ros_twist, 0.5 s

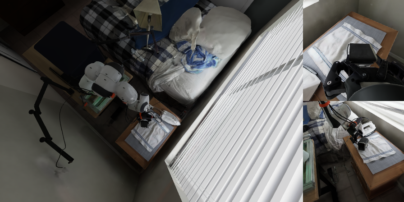R 509 -30 368, 37 -57 -74, -83 -55 0, 85. Camera 616 -35 1624, -15 18 -97, 78 62 0

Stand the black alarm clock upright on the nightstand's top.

twist: {linear: {x: -0.001, y: 0.005, z: -0.019}, angular: {x: 0.00, y: 0.00, z: 0.00}}
gripper: {position: 0.045}
